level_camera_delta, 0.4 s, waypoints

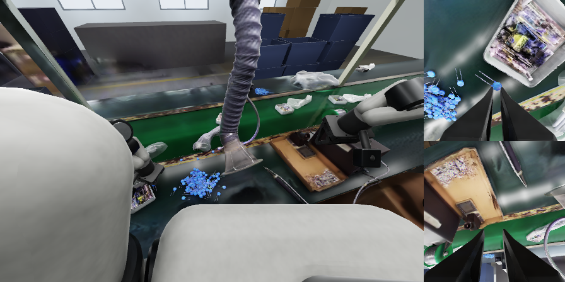R 355 303 291, 0 96 29, -100 0 2, 26. L -218 476 239, 0 100 0, -94 0 34, 10. Base. Camera 529, 0 72 69, 100 -1 0

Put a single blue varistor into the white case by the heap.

R500500500500500500499 L439501472501477501494 B500500501
